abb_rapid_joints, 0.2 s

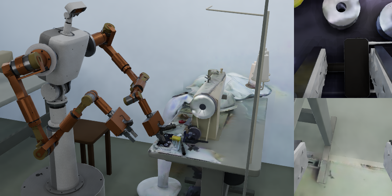R joints 129 -93 -81 -119 2 96 0, 488 -269 125, 69 11 -72, 16 -99 1, 43. L joints 12 101 -19 -60 -25 81 -83, 560 -23 3, 50 -1 -87, -1 -100 0, 23. Camera 1044 -1617 858, -32 88 -34, 94 34 0
T_ROB_R: MoveAbsJ [129.4,-93.3,-80.9,-119.5,1.7,95.5,0.3], vmax, fine, tool0;
T_ROB_R: g_MoveTo 42.7;
T_ROB_L: MoveAbsJ [12.2,100.6,-18.8,-60.0,-24.5,81.4,-82.7], vmax, fine, tool0;
T_ROB_L: g_MoveTo 23.0;

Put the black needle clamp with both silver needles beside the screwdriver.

T_ROB_R: g_MoveTo 42.2;
T_ROB_L: MoveAbsJ [11.0,100.2,-19.7,-62.1,-25.3,83.7,-82.6], vmax, fine, tool0;
T_ROB_L: g_MoveTo 13.4;
